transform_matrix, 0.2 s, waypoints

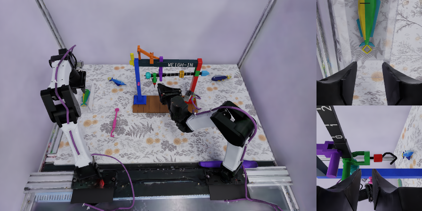R 402 -6 199, 98 17 -1, -1 2 -100, 20. L 447 435 115, 29 4 -96, 6 -100 -3, 41. Camera -199 42 899, 57 -4 -82, -3 -100 2
right matrix: 0.173 -0.010 0.985 0.402 -0.985 0.016 0.173 -0.006 -0.018 -1.000 -0.007 0.199; gripper: 0.020
left matrix: 0.956 0.056 0.288 0.447 0.045 -0.998 0.043 0.435 0.290 -0.028 -0.957 0.115; gripper: 0.041

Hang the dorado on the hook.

right matrix: 0.174 -0.012 0.985 0.402 -0.985 0.016 0.175 -0.006 -0.018 -1.000 -0.009 0.199; gripper: 0.018
left matrix: 0.966 0.054 0.252 0.445 0.044 -0.998 0.049 0.439 0.254 -0.036 -0.967 0.098; gripper: 0.042
